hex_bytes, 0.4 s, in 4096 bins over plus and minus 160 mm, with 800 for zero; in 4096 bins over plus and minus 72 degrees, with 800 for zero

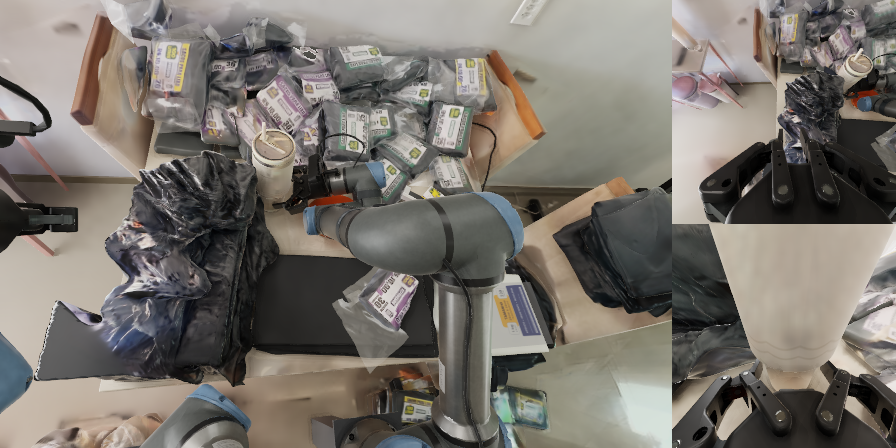R -34 810 526, -92 40 -4, -5 -1 100, 87. L -294 423 203, -9 87 49, 99 4 11, 28. Camera 859, 16 87 47, 98 -18 0

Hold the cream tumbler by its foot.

8007EA83C80281780F007800800800800800800ACD
